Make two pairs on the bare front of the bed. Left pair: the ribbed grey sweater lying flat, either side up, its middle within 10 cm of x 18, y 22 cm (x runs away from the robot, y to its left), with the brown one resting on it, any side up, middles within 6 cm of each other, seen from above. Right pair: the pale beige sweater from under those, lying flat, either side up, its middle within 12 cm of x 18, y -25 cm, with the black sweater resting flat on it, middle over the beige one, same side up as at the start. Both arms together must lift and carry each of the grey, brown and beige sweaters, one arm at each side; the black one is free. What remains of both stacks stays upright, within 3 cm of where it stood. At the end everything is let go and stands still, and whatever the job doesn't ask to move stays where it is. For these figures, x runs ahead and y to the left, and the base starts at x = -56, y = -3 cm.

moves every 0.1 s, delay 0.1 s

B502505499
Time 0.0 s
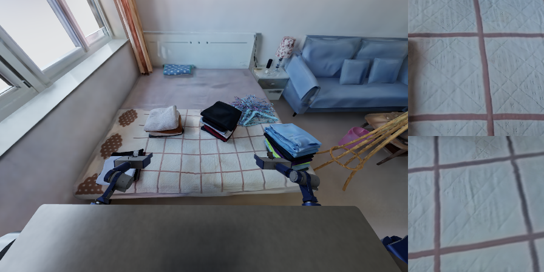C550 R598689361500568573600502498086e598638233 L407688364503566575600497498086e399638234 E500548

R501502499 L498504497 B504509500
R501502499 L498505497 B506514501
L498503498 B507516502
L498503498 B508517502
L499503498 B508517502
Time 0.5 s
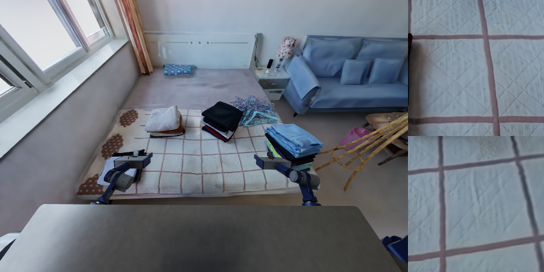C549 R598684366500568573600502498086e599633237 L408683368503566575600497498086e400633238 E500548

L499501499 B508517502
B508517502
B508517502
B508517502
B508517503
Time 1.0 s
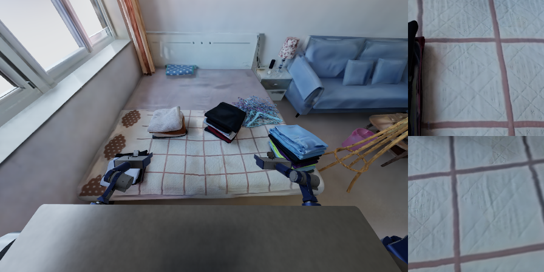C550 R596686366500568573600502498086e598635238 L406685368503566575600497499086e399635238 E500548

B508517503
B508517502
B508517502
B508517502
B508517502
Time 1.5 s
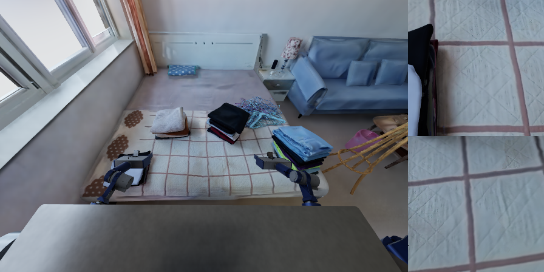C550 R596686367499568573600502500086e599634239 L405684367502566575600497500086e400635236 E500548

B508517502
B508517502
B508517503
B508517503
B508517502
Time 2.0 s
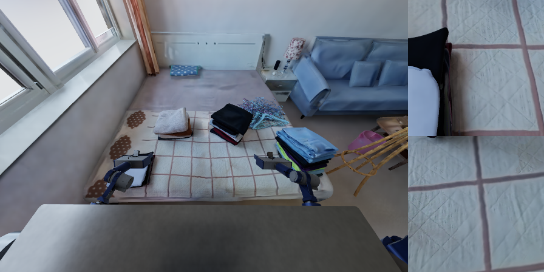C550 R598686367499568573600502500086e602635239 L408684366501566575600497500086e403635236 E500548

B508517502
B508517502
B508517502
B508517502
B508517502
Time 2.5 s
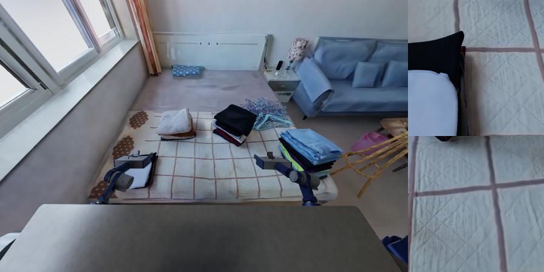C550 R596688366499568573600502499086e599637237 L406686366502566575600497499086e400637236 E500548

B508517503
B508517503
B508517503
B508517502
B509517502
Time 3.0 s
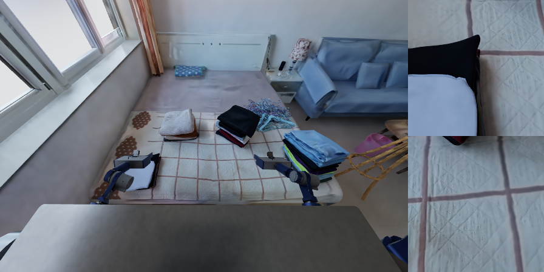C549 R597687367499568573600502499086e600635239 L407685368502566575600497500086e401636237 E500548

B509517502
B508517502
B508517502
B508517502
B508517503
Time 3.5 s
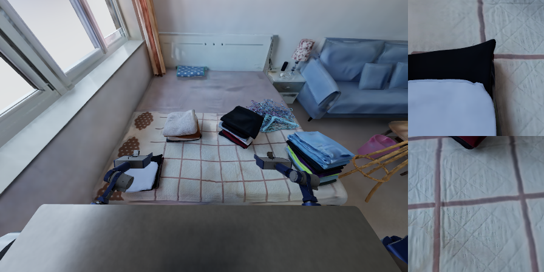C550 R600686365500568573600502499086e602635236 L409685366503566575600497499086e402635236 E500548

B508517503
B508517502
B508517502
B508517502
B508517502
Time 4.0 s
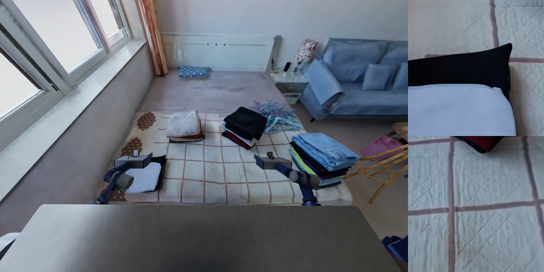C550 R597684367499568573600502499086e600633238 L407682368502566575600497499086e400633237 E500548

B508517502
B508517502
B508517503
B508517503
B508517502
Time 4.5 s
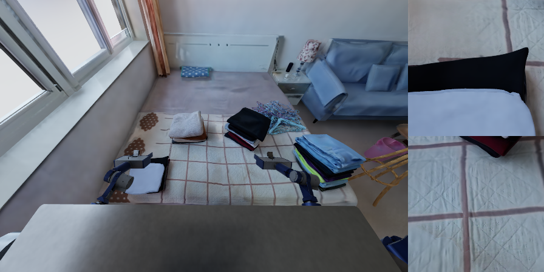C549 R595685366500568573600502499086e597634237 L405684367503566575600497499086e398634237 E500548

B508517502
B508517502
B508517502
B509517502
B509517503
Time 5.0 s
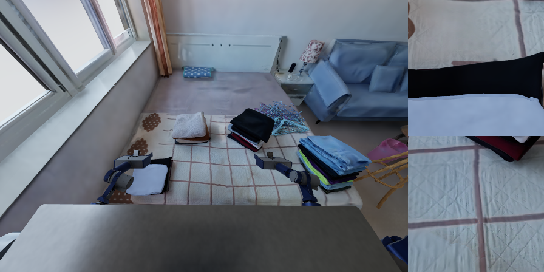C550 R597688367499568573600502500086e601637238 L407687367502566575600497500086e401637236 E500548

B509517503
B508517503
B508517502
B508517502
B508517502
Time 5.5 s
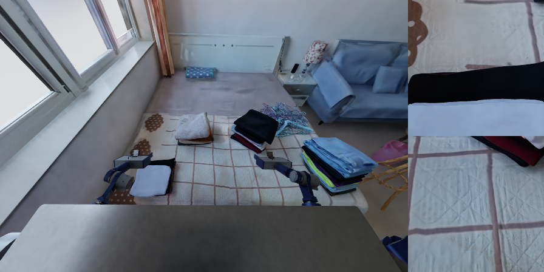C549 R598684367500568573600502498086e599633239 L407682370503566575600497498086e399633240 E500548

B508517502
B508517502
B508517502
B508517502
B508517503
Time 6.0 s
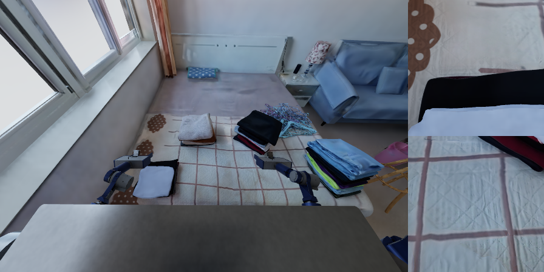C550 R596686367499568573600502499086e598635238 L405685367502566575600497499086e399635236 E500548

B508517503
B508517502
B508517502
B508517502
B508517502
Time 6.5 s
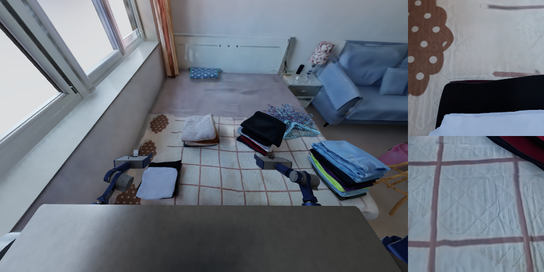C550 R596687364499568573600502499086e598636235 L405686364502566575600497499086e399636234 E500548

B508517503
B508517503
B508517502
B508517502
B508517502
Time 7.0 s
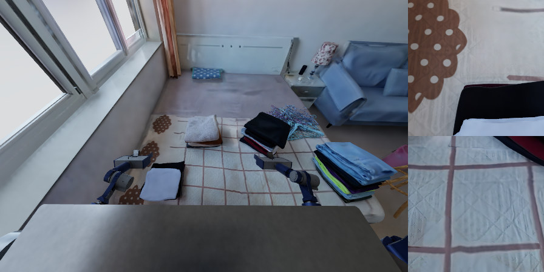C550 R595686364500568573600502499086e597635235 L404685365502566575600497499086e397635234 E500548

B508517502
B508517503
B509517502
B509517502
B511513502
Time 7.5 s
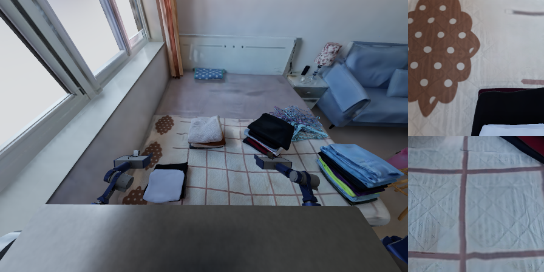C549 R595686366500568573600502499086e597635237 L404685367502566575600497499086e398635237 E500548

B514508501
B516504501
B517502500
B513501500
B508501500
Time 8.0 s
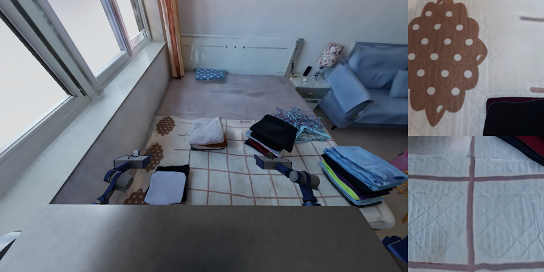C550 R599688360500568573600502498086e601636231 L409686362503566575600497499086e401637232 E500548

hold
hold
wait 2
R498500501e500500501
R494500504500502503500e500500504
R489500509500503507500e500500508
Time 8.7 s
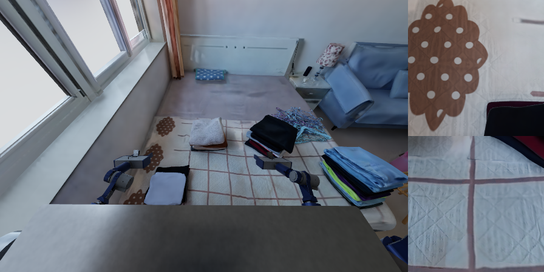C549 R595684369498568573600504498086e599632241 L405682368502566575600497500086e400633237 E500548

R484500513501504510500e501499512
R479500516501506513500e502499515
R476499519500506514500e502498519
R473498522499507516500e502497523
R471498523499508517500e502496525
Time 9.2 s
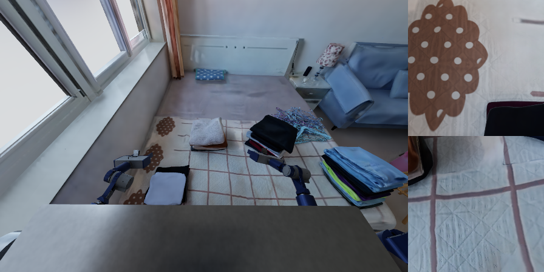C549 R583684378490567573595529487086e600631250 L405682368502566575600497500086e400633237 E500548

R470498523499509518500e502495525
R470498523498509519500e502493527
R471497523497509518500e503492528
R473496523496510518500e503490529
R475496522496510518500e503489528
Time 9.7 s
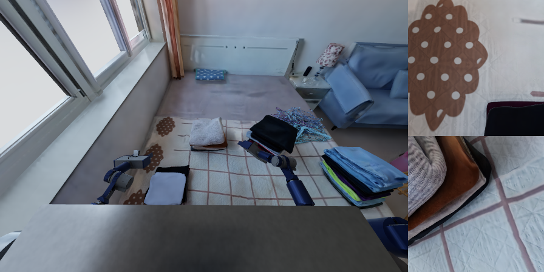C549 R568683389480566573577557470086e601628262 L405682368502566575600497500086e400633237 E500548

R478496521496511517500e503488527
R483497519495511515500e503487526
R487497518496510514500e503487525
R490497517496510513500e504487523
R493497516496510511500e503487522
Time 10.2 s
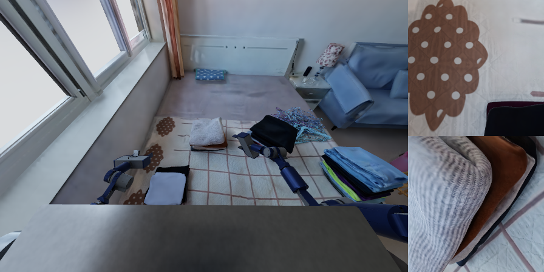C549 R558682399475565572547573450086e603622276 L405682368502566575600497500086e400633237 E500548

R497497515496509510500e502487519
R499497513497508509500e502488517
R501497511497508507500e503490514
R502498509498506505500e502491511
R502498507499504504500e502494507
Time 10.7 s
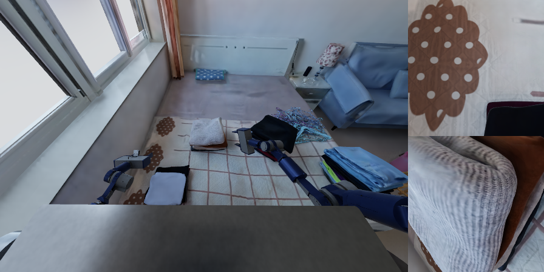C549 R557681407476565572524576439086e604615286 L405682368502566575600497500086e400633237 E500548

R501499504499503502500e501497504
Re500499501
hold
hold
hold
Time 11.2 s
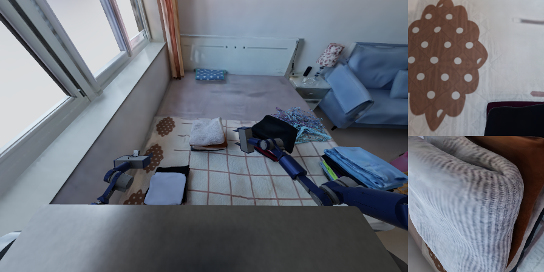C549 R557681408477566572521575438086e604614287 L405682368502566575600497500086e400633238 E500548

hold
R500500500500500500483 L502502505500499498479
R500501501500500500483 L504503511501498497479
R500501502500500500494 L505502513501498496493
R499500502 L505501513501498496500
R499501502 L504502513501498496500
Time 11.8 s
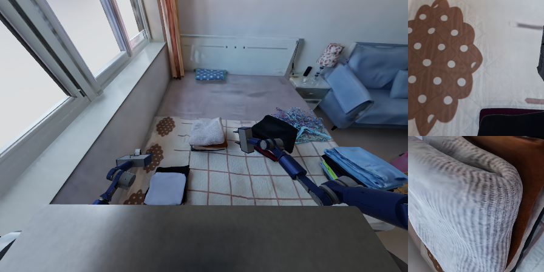C549 R557681408477566571521575437070e604614288 L407684371503566575600493502067e401633241 E500548

R500501502 L505503513501498496500
R499501502 L505502514501498496500
L504501512500499497500
R500501501500500500483 L504501512500499497478
R500501502500500500483 L505502513501498496478
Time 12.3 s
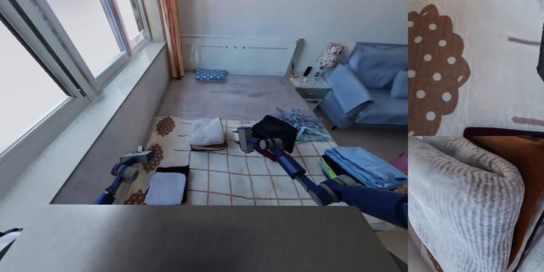C549 R557682409477566571521575437064e603613289 L409685378505565576599486505059e404632247 E500548

R500501502500500500494 L505502513501498496492
R499501502 L505502513501498496500
R499501502 L505502513501498496500
R499500502 L505502513501498496500
R500501502 L504502513501498496500
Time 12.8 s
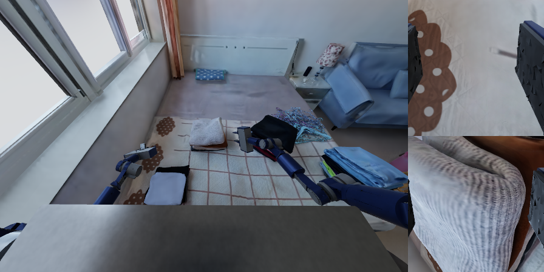C549 R557682410477566571521575437053e602613290 L411687385507563577597479509045e406631253 E500548

R500501502 L504502512501498496500
R499501502500500501484 L505502512501498496478
R499501502500500501484 L505502513501498496478
R500501502500500500494 L505502513500498497493
R499501503 L505503513500498497500
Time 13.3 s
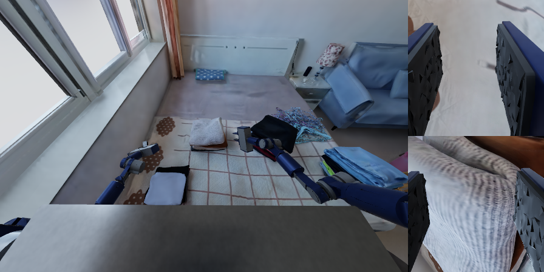C549 R557683411476566571521575437038e601612291 L414689391508562578595472512025e409630259 E500548

R499501503 L505502513501498496500
R500501502 L505502513501498496500
R500502502 L505503513501498496500
R499501502 L504502512501499496500
R499501503501500500491 L504502512501499497490
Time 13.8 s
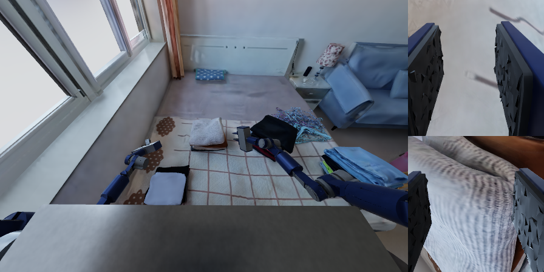C549 R556683412476566571521575437037e600611292 L417691399510560579592464515024e412627267 E500548

R500501504501500500491 L505503512501498497490
R499501503 L506503512501499497500
R499501503 L506503513501499498500
R499502503 L505503513501498497500
R499501504501501501500 L506502513501499497500
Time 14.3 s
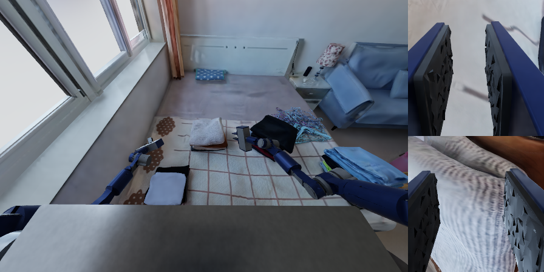C549 R556684413476565572521576438029e599610293 L419693404511559580590460517015e414624274 E500548

R499501503 L505502513501499497500
R500502503 L504503512501499497500
R499502504501500500500 L505503512
R499501504 L505503512501499498500
R499501503501501501500 L506502513502499498500
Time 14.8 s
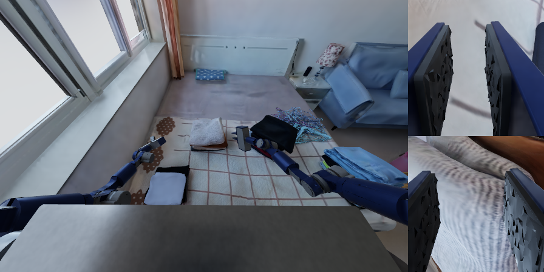C549 R555685415476564573521577439029e597609295 L421696410512557581587455518015e416618283 E500548

R500502504 L506503514502499498500
R499502504501501500500 L507501515502499498500
R499504504 L505504513501499498500
R500503504502500500500 L506505512501499498500
R501504503 L505505512501499498500
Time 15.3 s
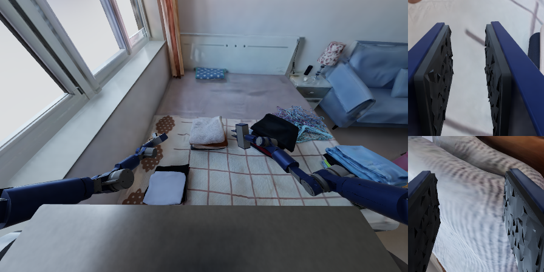C550 R557684415477562575519578441029e599613293 L426696415513554583586452518015e421612292 E500548

R500505504501500500493 L506507511
R500504504501501500493 L506507512501499498500
R500504504 L506507512502499497500
R500505504502500500500 L505507512
R499505504 L505507512501499498500
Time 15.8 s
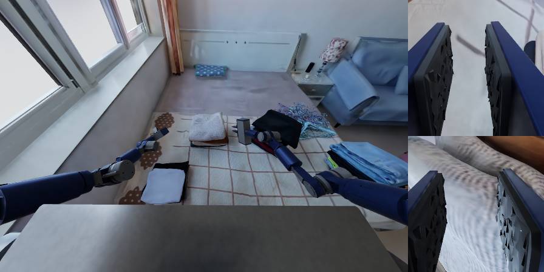C550 R553675417477560576517580442022e597615292 L425690422514552584583448519015e419609296 E500548

R499505504 L506507512
R500505504501501500500 L506507512501500498500
R500504505 L506507511e503520503
R499504504 L505507511501499498500e505519503
R500504504501500500500 L505508511
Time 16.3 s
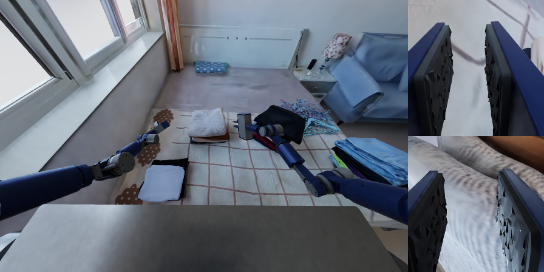C550 R557668417478559578516581443022e603618290 L433684427515550585581445518015e425607299 E500548

R500504505502500500500 L506507512501499498500
R499505505 L506507512501498498500
R499505504501501501500 L505506511501499498500
R500503502 L503505508
R500504503 L504506509501499499500
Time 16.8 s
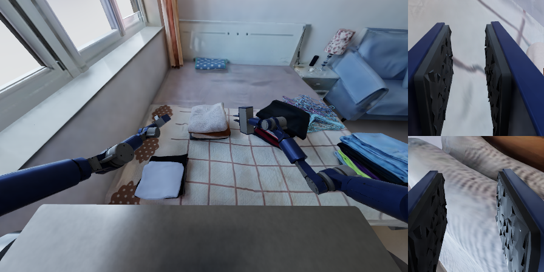C550 R555652418478557579515582445022e601611291 L434670431516549586579441518015e423596302 E500548

R499503505501500500500 L506507511e503520503
R499504504 L505508512501499499500e502523502
R500504504502501500493 L505508510501499499500
R500503503501501500493 L503506507
R499504502 L503506509501499500500
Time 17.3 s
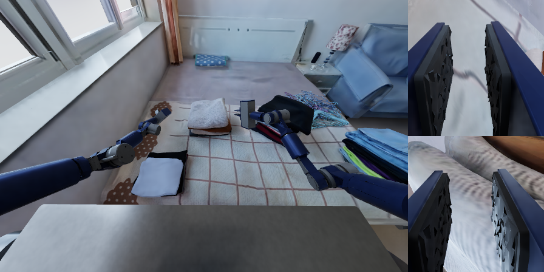C550 R556642423479556580515583446017e603608296 L437661439516547587576438519015e425595305 E500548

R499503504501500500500 L506506511501499499500
R499504505 L505508510501499499500
R500503503 L503507507
R499503503501500501500 L503507509501499500500
R499504504502501501500 L505506510
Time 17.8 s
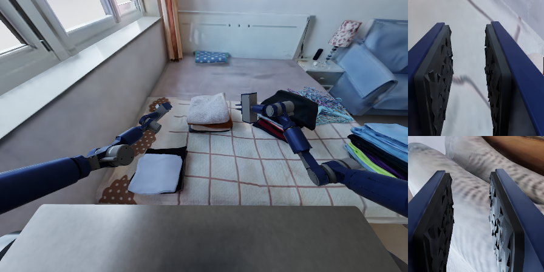C550 R555631424479555581515584447016e602605298 L439652442516546588574436520015e423593306 E500548

R500503502 L503505507
R499503502 L502506508501499499500
R499503504 L504505509
R499503503 L502505507
L500503503
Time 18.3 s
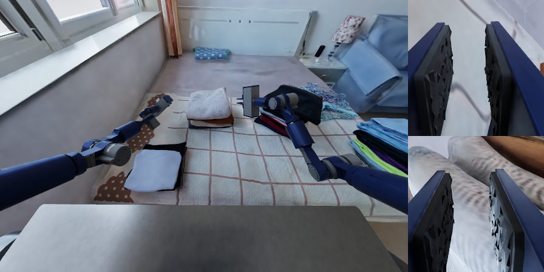C549 R558623430480554582514584448016e605604305 L444644451516544588573434520015e423590313 E500548

R499502502501500500500 L502503505501500499500
R500502503 L504504508
R499503503 L503506508501499499500
R499503503501500501500 L503505508
R499503502 L503506507
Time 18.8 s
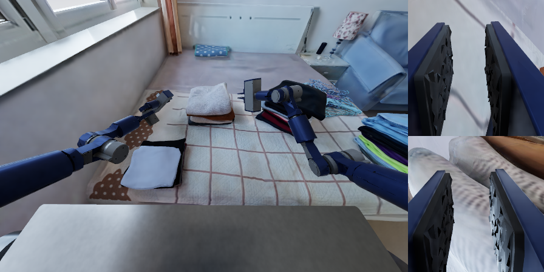C549 R553611427480553582514585449016e600596304 L441634450516543589572433519015e418582311 E500548

R499503502 L503504506501500499500
R499502502 L503504506
R499502502501500500500 L502504505
R500503502 L502503505500499499500
R499502502 L502502504
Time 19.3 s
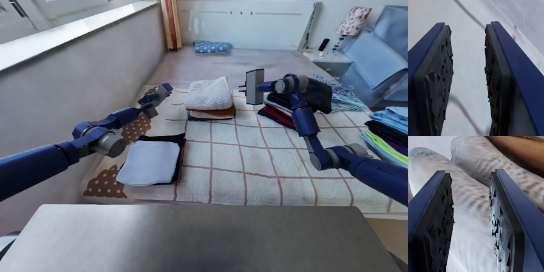C550 R556602424480552583513586450016e602594302 L444626449516542589570432520015e421577310 E500548

R499502502 L502502504
R499502501501501500500 L502502504501500499500
R499503501 L503503504
R499501501 L502504503
R500502502 L501504503
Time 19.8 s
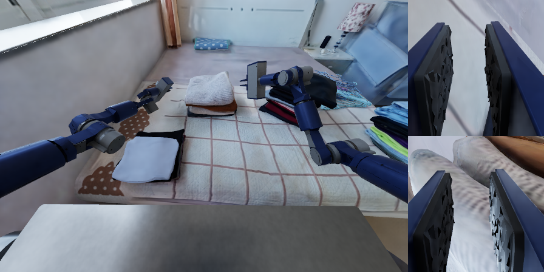C550 R553591428480551584513586451016e600587308 L443616452515541590569431520015e421568313 E500548

R500503502 L502502504
R499501502e496515508 L503502504500500499500e508506502
R499502502e497514506 L502504504e505512501
R499503501501500501500e500513506 L502503504
R500502501 L502502502
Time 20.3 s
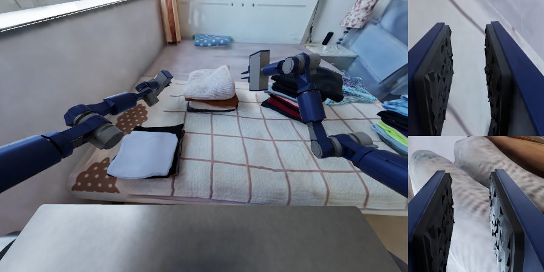C550 R557583425482550585511587451016e599583306 L449609454518541590570430518015e423564314 E500548

R500502500 L501503501
hold
Le506495499
Le507494499
hold
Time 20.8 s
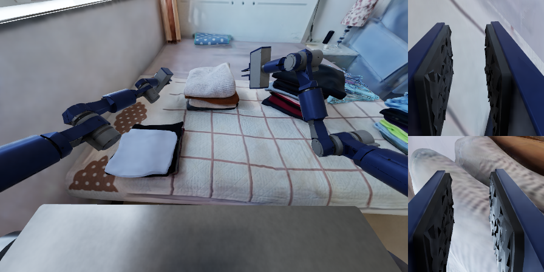C550 R560583430480550584512587452016e604584312 L451610457516541590569431520015e427566316 E500548

Le505500498
Le506499498
L498500500e505500498
Le504502498
hold
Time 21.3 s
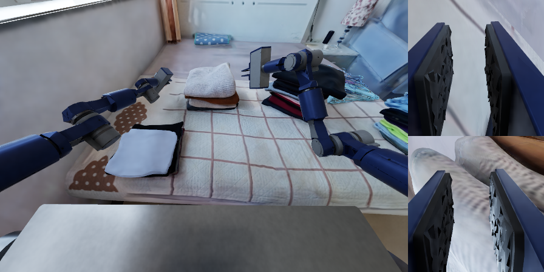C550 R560583430480550584512587452016e604584312 L451609457516541590569430519015e428565317 E500548

hold
hold
hold
hold
hold
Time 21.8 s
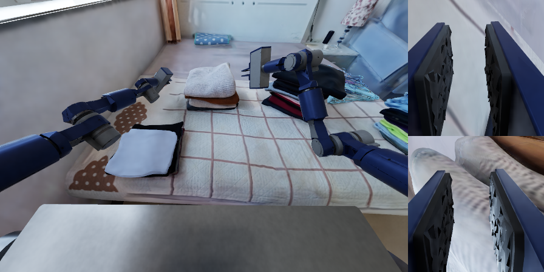C550 R560583430480550584512587452016e604584312 L451609457516541590569430520015e428565316 E500548

L503500500500499498500e503499500
L511498499500499495500e503502499
L521495497499499492500e501509499
L529491495497497488500e499514498
L532487492496496485500e498515498
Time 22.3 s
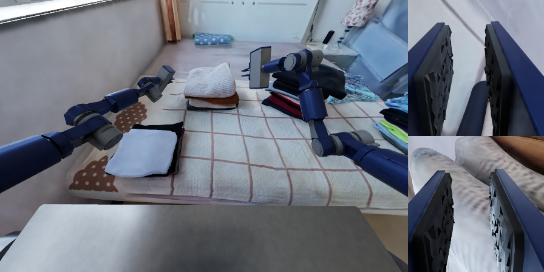C550 R559583430480550584512587452016e604584312 L460606456519540590558422523015e428568316 E500548

L530484489495496484500e497520497
L526481486495496482500e498520496
L521478484495496482500e498522496
L513479483495496483500e499518496
L508480483495496484500e499516496
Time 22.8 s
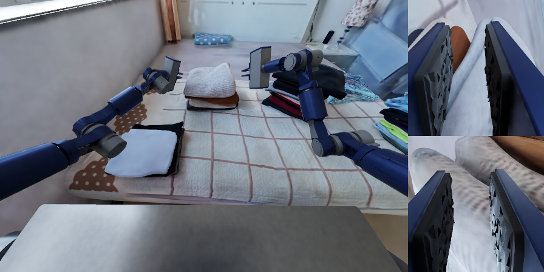C550 R559583430480550584512587452016e604584312 L473594448526541587529410533015e428576314 E500548

L503482485495496487500e500513496
L500487489497497491500e500509497
L499493493498498494500e499507498
L499499497e500503499
hold
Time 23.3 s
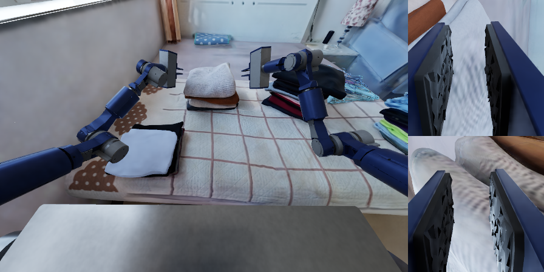C550 R559583430480550584512587452016e604584312 L474588443528542586513409539015e427581313 E500548

hold
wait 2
R500503506 L501502500
R500505511501499500500 L503504499499499501500
R499506512 L503504499
R499506513501499501500 L503503499499499500500
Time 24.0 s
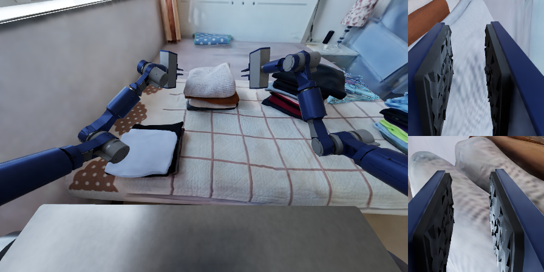C550 R560585433480549584513587452016e603583312 L475589442527543586513410541015e428581313 E500548

R499506513 L503504499499498500500
R500506512500499500500 L504505499499498501500
R499505512501498500500 L504505499498499501500
R499505511 L503503499
R499509508 L502505499
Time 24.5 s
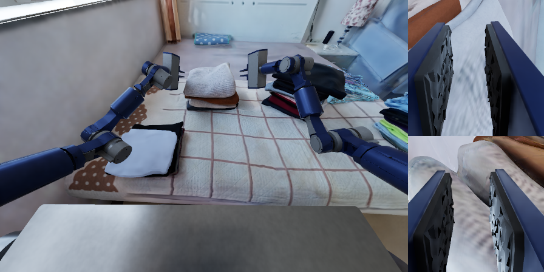C550 R560588440477548585513588454016e602581313 L476592442525545586512411543015e431581312 E500548

R499512505 L502509499499499500500
R500514504 L501510500
R500514504 L501510500
R500513504501499500500 L501510500
R499511504 L501509500500499500500
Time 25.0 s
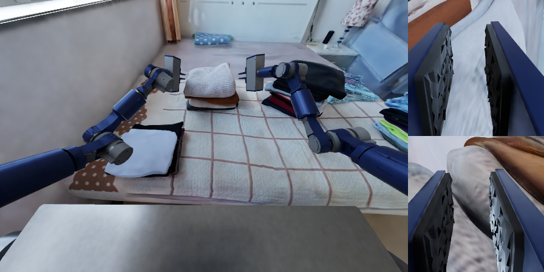C550 R559594443476547585514588455016e600582313 L477596442524546585512411544015e431582312 E500548

R499512502 L502508500
R499513500 L502509500
R499513500 L501509500
R499512500 L501509500
R499510500 L501508500
